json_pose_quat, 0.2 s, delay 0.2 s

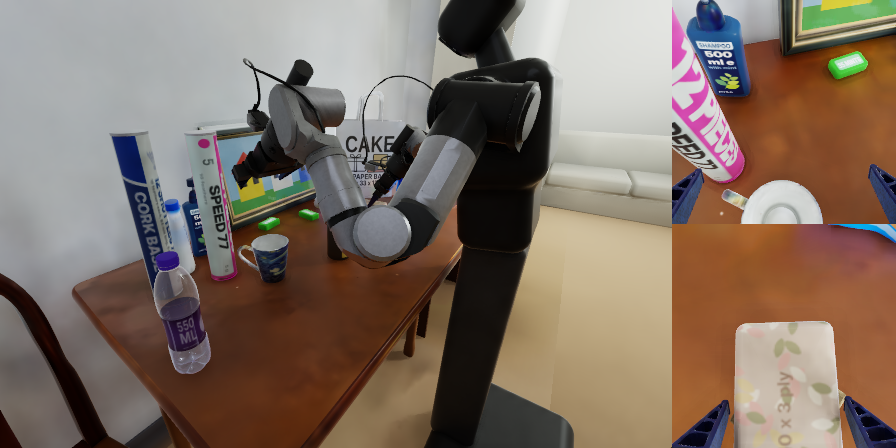R 405 -176 75, 58 10 -81, 17 -98 0, 72. L 438 319 271, 77 -23 -60, -26 -97 4, 103. Camera -142 802 476, 54 -74 -40, -81 -59 0
{"right": {"position": [0.405, -0.176, 0.075], "rotation": [0.027, -0.947, -0.083, -0.309], "gripper": 0.072}, "left": {"position": [0.438, 0.319, 0.271], "rotation": [0.074, 0.887, -0.107, 0.442], "gripper": 0.103}}

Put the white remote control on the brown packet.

{"right": {"position": [0.399, -0.184, 0.106], "rotation": [0.029, -0.956, -0.025, -0.290], "gripper": 0.073}}
